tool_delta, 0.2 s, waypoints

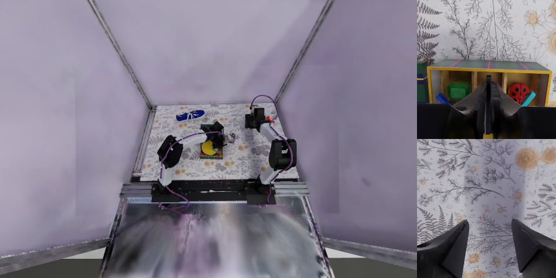R 292 843 611, -4 71 70, 100 0 5, 50. L 72 886 448, 59 81 0, -3 2 -100, 4. Camera 958, -2 86 50, 100 2 0

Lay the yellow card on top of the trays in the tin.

R500500500500500500500 L491500511500499499496
